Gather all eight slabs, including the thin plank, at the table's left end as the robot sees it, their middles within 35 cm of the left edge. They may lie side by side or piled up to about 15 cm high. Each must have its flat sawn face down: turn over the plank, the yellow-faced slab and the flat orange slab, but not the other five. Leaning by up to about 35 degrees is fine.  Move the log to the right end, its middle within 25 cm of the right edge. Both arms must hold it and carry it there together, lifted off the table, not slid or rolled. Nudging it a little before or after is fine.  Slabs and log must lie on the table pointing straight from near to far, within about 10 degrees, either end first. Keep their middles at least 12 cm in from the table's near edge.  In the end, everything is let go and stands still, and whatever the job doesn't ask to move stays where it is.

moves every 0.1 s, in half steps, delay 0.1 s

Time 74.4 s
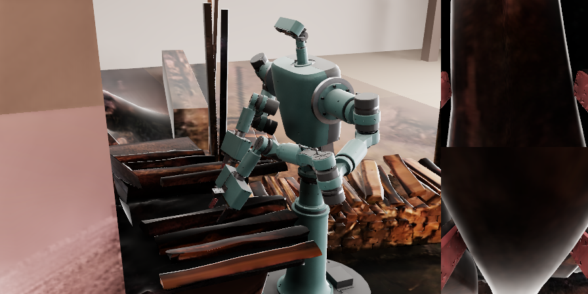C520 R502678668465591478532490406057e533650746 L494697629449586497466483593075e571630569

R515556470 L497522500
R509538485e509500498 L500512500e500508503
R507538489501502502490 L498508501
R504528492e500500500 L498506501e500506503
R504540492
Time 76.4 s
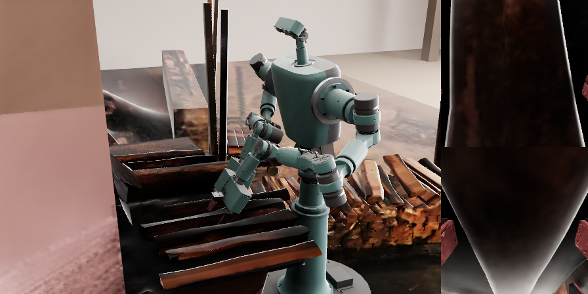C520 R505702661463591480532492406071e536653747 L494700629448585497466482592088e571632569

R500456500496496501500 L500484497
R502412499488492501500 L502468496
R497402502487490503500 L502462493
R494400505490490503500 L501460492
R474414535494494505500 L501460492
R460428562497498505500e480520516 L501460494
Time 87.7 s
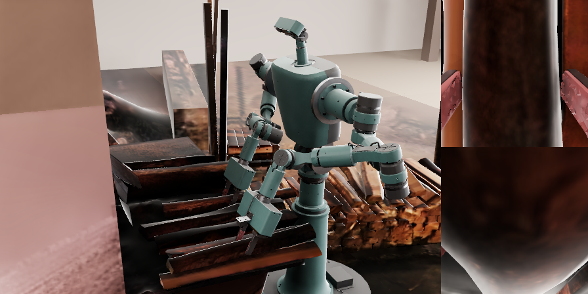C520 R505702662463591481532493405084e537653748 L515695574462591483459499591064e609618554

hold
hold
hold
R500456500494496502500 L500466500
R500414500488492501500 L500434500
R497402502488490501500 L494424512
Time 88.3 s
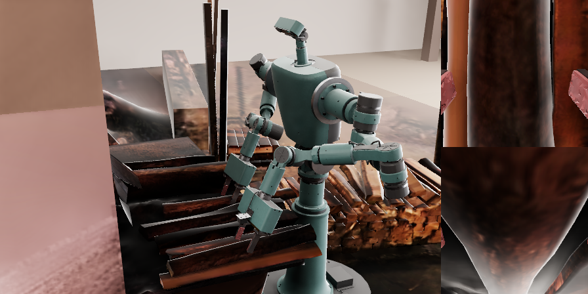C520 R505696662463590477534490406087e535654748 L516690574462591483459500591070e608617554

R492402506490490503500 L494428525
R476414531492494503500 L493454556500502500500
R462428558497498505500e481516515 L493478582500504500500
R450448572501500507500e485524520 L494492589
R445464582 L492496590500504500500
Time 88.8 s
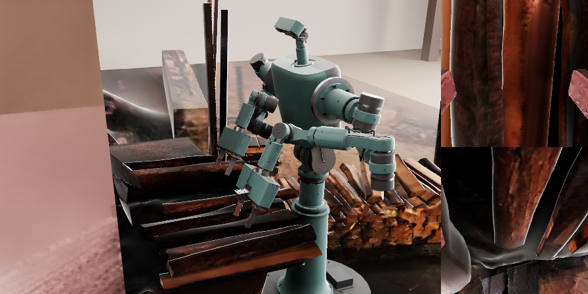C520 R499673670460586469540486410087e528655751 L514678587462591484460499591070e601612555

R439478584502502503500 L491496589500506500500
R434490585505504503500 L492496590
R433500586507504502500e487530528 L492498590498504501500
R431504587505504503500e494532528 L493496592498506501500e419468539
R434508585504506502500 L493496592e419464546
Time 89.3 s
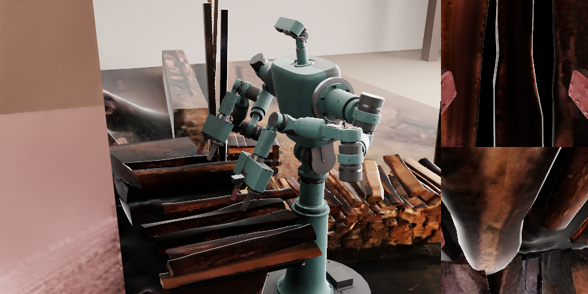C520 R482668693457586473539491408087e521662759 L512677612461591485462499593070e581608562

R432506584506504501500 L491496591500506500500
R430504586506504501500 L492498593500506500500
R430504586504504502500e479520532 L493498592
R431504587504504502500e484518531 L493504592498504501517
R434508585506504501500 L492510593498504501517
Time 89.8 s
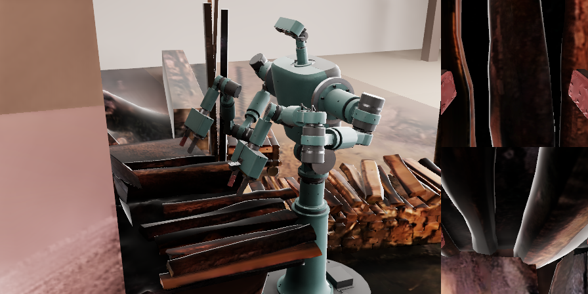C520 R463670716455587478536496407087e513668769 L510677636460591486465499594075e560601577

R432514584504506502500 L492520590500504500506
R433522583502508503500 L492528587e442494581
R438538580502510503500e497530545 L493532585e446498586
R440550575501512504500e510536545 L491534586
R444558572500512503500 L497522551
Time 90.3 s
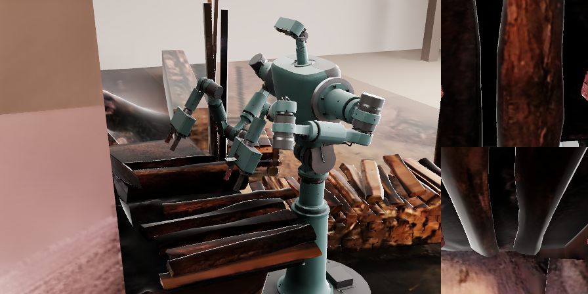C520 R446676738451586484530499405087e508674781 L508683659460591487467499594086e544600596

R444562572500512503500 L501506514
R468538540500508503500
R493510511
hold
hold
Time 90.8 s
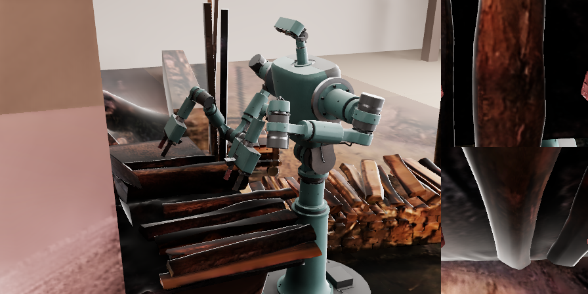C520 R437686749449585488523500403087e509680790 L508685664460591487468499595087e541602602

hold
R491518502505498481500 L488522494500504500500
R479536506510498461500 L476546489500508500500
R484548502508500471500 L485552491
R493558501502500486500 L496550498
R498554501501500494500 L500546500
R500542500 L500540500
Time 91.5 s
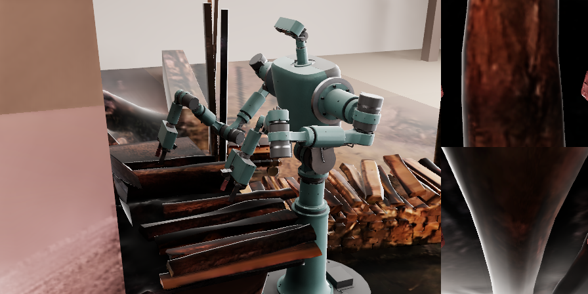C520 R434697749467594491524499403087e504676788 L504696662460591488471499596086e541609601

R501532502 L501532502
R501524502 L501524502
R500512500500500500460 L500514500500502500460
R500504500500500500460 L500504500500502500460
R500502500500498500460 L500500500500500500460
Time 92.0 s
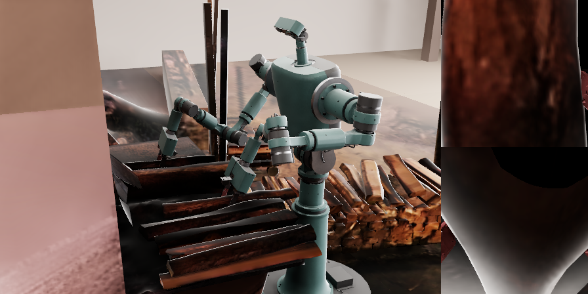C520 R434703750467594491524499403074e507678790 L504702662460591488471499596077e541613601

R500500500500498500460 L501500502500500500460
R500500500500500500460e505498491 L501500502500500500460
Re504500489
hold
hold
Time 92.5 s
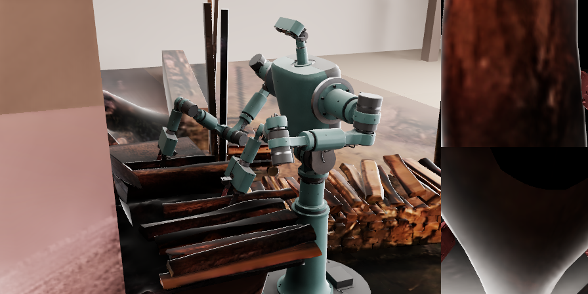C520 R434703750467594491524499403074e507678789 L504702662460591488471499596077e541613601

hold
R498486501497500500490 L500492500
R498472501496500501490 L500484500
R498444504485502504490 L499464498
R497422505476504509490 L499446498
R508412484479518506490 L497436500
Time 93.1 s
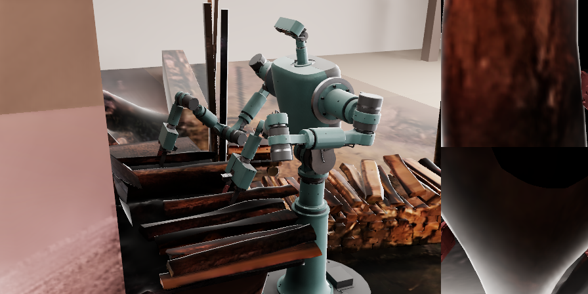C520 R435696750466593484524492403074e506677787 L505697662460591489471499596077e541610600

R517408464486530501490 L497434500
R526408446493530501490 L499438486
R533414441496534498490 L499442473
R547432427496522498490e518450417 L501458446500496500490
R555450421499510498490e533460426 L502476425500494500490
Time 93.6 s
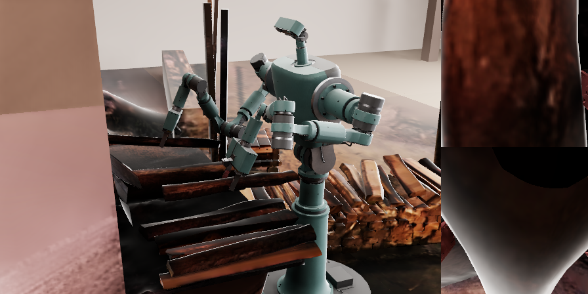C520 R441674739462591486497483401074e505668774 L505682658460591489471499596077e545600595

R565476418500496497490 L501490418
R571492416500486500490 L503496416500494500490e550494435
R574500419499484498490 L503498416500494500490e554494439
R575500418500484497490 L503498414500494503490
R572500420502484499490 L504498418500494503490
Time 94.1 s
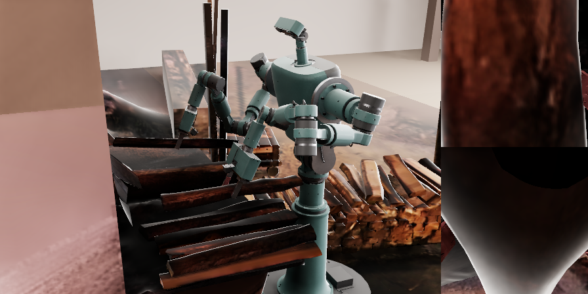C520 R459669717464592483503483401074e516662760 L506680636461591486467500594077e559599578

R571502419502482499490 L504498418500494500490
R571502419500482497490e552482466 L503498416
R574500419499484498490e551480468 L503498416500496500490
R574500419500484500490 L504498418501494502490
R571500419502482499490 L504498418501494502490
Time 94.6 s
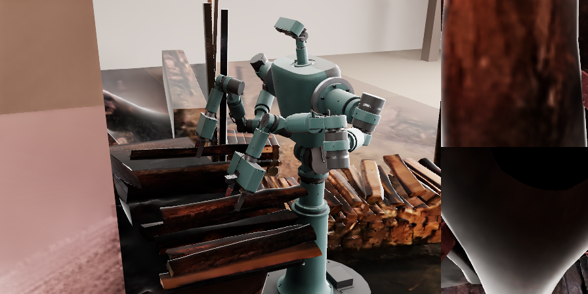C520 R479670696469593479519484403074e528658752 L508680613462591485463500593077e575602565

R543500451502490499490e511484489 L502500450e536498482
R544500453500490500490 L501504453500496500490
R530500466500492500490e501490494 L500502467e523506490
R541498452499490498490 L501504453500496500490
R528500465e498486494 L501502466e525508490
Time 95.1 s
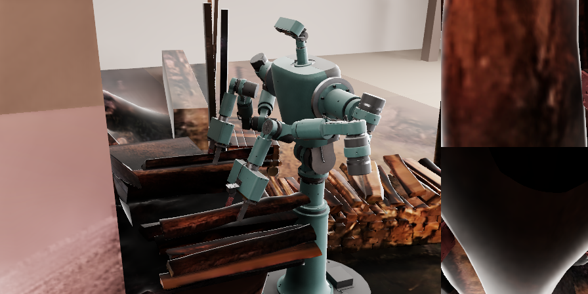C520 R491670682472593476528484405074e532654748 L508681599462591484460500592077e586604560

R513498487e486496501 L500500487e509502495
R522514470503498500490 L499520496
R522512470e501490494 L499520496e502512499
R535516460501494502490 L502528493
R522514470e503490495 L499520496e502512499
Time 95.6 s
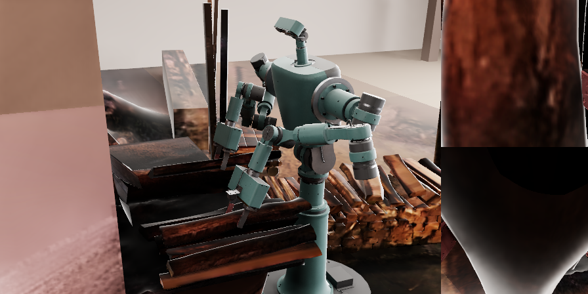C520 R498673674473594477531485406074e532651747 L509685596462591483460500592077e589606558

R510502490e488496501 L500508497e500504500
R513526477501502502490 L497514500
R513526477e503494498 L498514501e497508500
R521536471503500500490 L500522500
R514526479e503492495 L500516500e498508501
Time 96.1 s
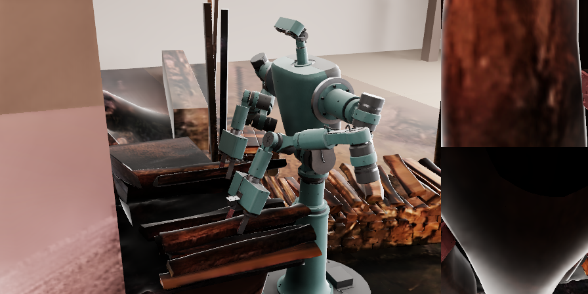C520 R502679668473594478532487406074e532649746 L509689595462591483459500591077e589609558

R510536484 L500512500
R503526490e500504503 L497506500e498504501
R507536489 L500510500
R506556482 L500506500
R505538491e501504504 Le498502501
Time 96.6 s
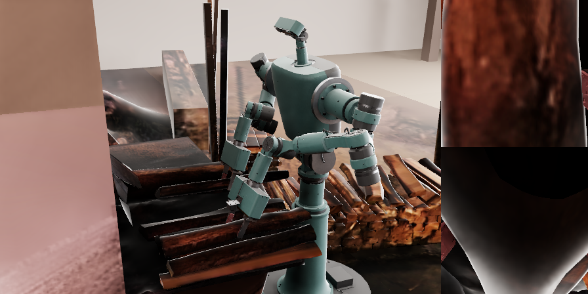C520 R505689664473594478532487406074e533650746 L509693595462591483459500591077e589610558

R502538493
R501544494
R502540499
R500526497
R499520498
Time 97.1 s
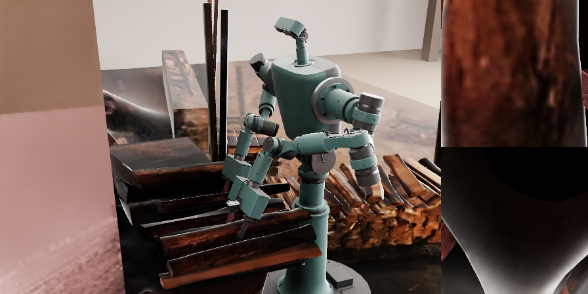C520 R505700662473594478531487406074e534653748 L509693595462591483459500591077e589610558

R499508498
hold
hold
hold
R499498498501500502514 L500500500500498500514
R500498500501500502513 L500500500500498500510
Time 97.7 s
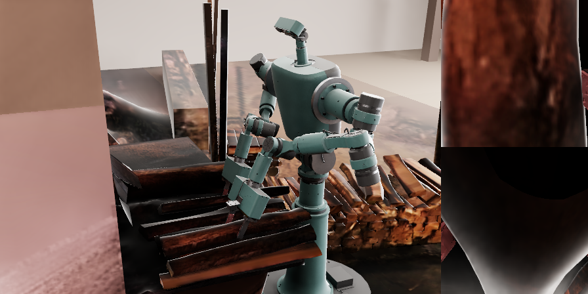C520 R505702662473594478531487406076e535654748 L509693595462591483459500591078e589610558

R502498499500500500509 L497500500500500500507
hold
hold
hold
R500458500495496507500 L500468500
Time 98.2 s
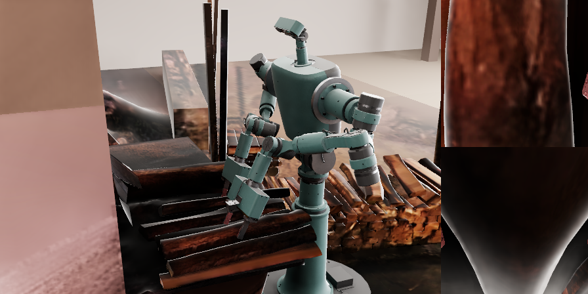C520 R505702662472594478532487406087e535653748 L508692595462591483459500591088e588610558

R500416500491492512500 L500436500
R497404502491492515500 L499426511
R495404507491494515500 L499430524500502503500
R478416533494496512500 L499456554
R462430558497498510500 L501482578500504500500
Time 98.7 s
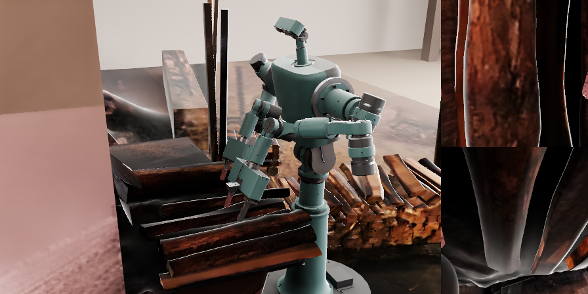C520 R504680663464588470539485409087e533654749 L508677599461591483459499591088e587603560

R450448572501500507500 L502494587499506498500
R445462579502500506500e483526521 L502498590500506500500
R436480584504502505500e489530524 L503500592500506500500
R436492584504504502500 L502500590500506500500e430470553
R433498583504504502500 L502502590500506500500e430468560
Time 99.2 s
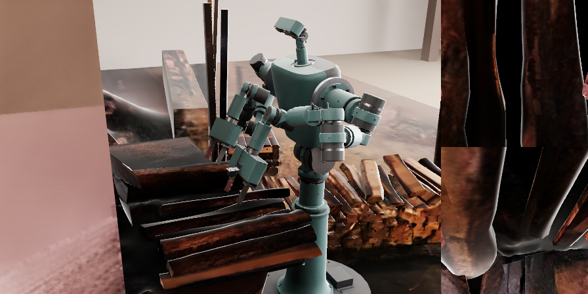C520 R490669683458586471540489409087e526660755 L509676623460591485463499593088e570597569

R432502584504504502500 L502502590499506498500
R433506586506504501500e484526528 L499508590499506498500
R433506586506504501500e490524526 L498512591
R435506582504504502500 L498522588
R435504582504504502500 L496528585498504501500
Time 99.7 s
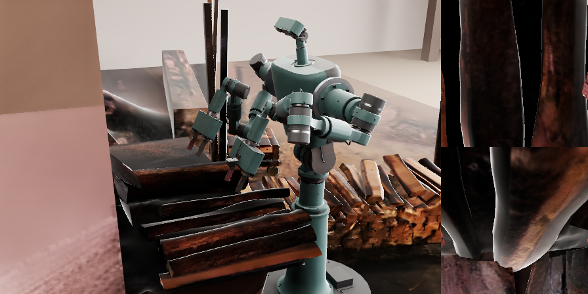C520 R472669706456586476538494408087e518666763 L509678647460591487466499594088e553592587

R432504584506504501500 L493534585
R433504583506504501500e475512530 L492536583
R432504584504504502500e479512529 L497522548
R435504582504504502500 L503506513
R463502547
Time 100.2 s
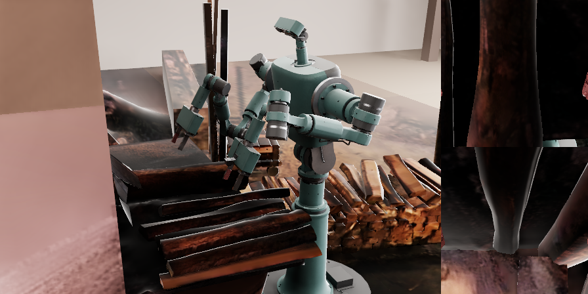C520 R454671728454587481535498406087e510670773 L508685664460591487468499595088e541595604

R490500513
hold
hold
L490522490500504500500
L481546482502508499500
L489552489
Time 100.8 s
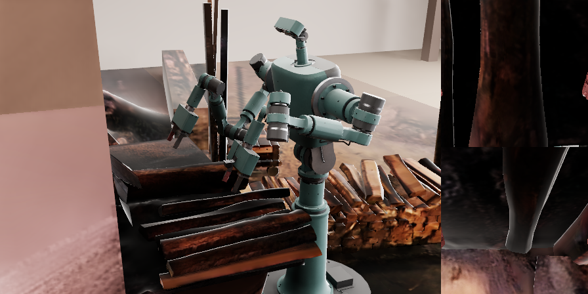C520 R450671733454587483534499406087e508671776 L506688663460591488470499595088e541597604

L496550495
L500546500
L501542502
L501532502
L502524499
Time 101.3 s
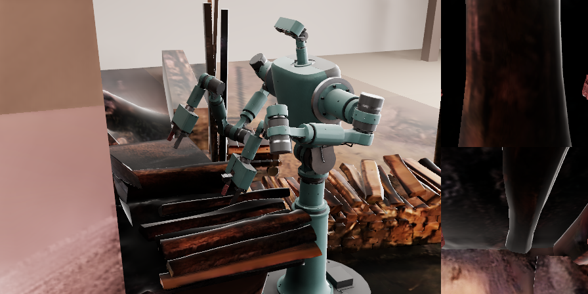C520 R450671733454587483534499406087e508671776 L505700661460591488470499596088e540606602

L500512500500500500460
L500504500500500500460
L500500500498500501460
L500500500500500500460
L500500500500500500460
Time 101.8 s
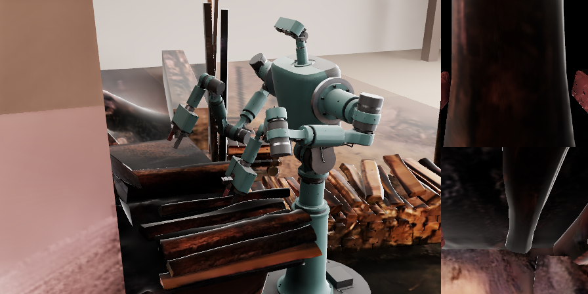C520 R450671733454587483534499406087e508671776 L505702662460591488471499596074e540607603

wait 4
L500486500
L500472500
L500446500
L497424500
L497418500
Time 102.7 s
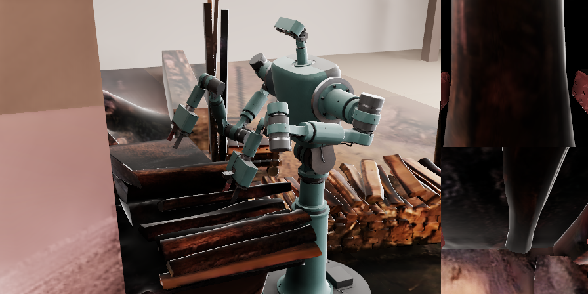C520 R450671733454587483534499406087e508671776 L506694662461591488471500596074e541602602

L497418500
L499422483
L500424467
L502450432
L506474404
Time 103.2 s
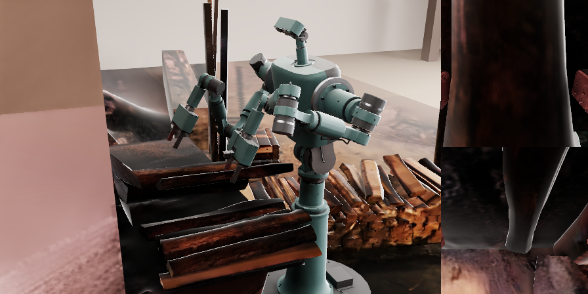C520 R450671733454587483534499406087e508671776 L506675656460591489471499596074e548589595

L508492394e572500410
L506496391e579504412
L507498393
L508498394
L509498391
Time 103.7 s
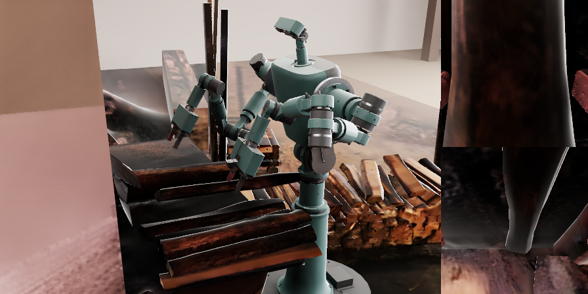C520 R450671733454587483534499406087e508671776 L509673628460591488471500596074e568591573

L509498391
L507498393
L509498391
L509498391
L509502391
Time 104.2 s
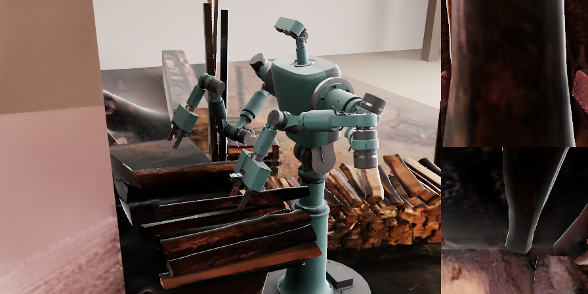C520 R450671733454587483534499406087e508671776 L511673599460591488472500596074e592599558

L505526425
L503550462
L502552486
L501542494
L500530500
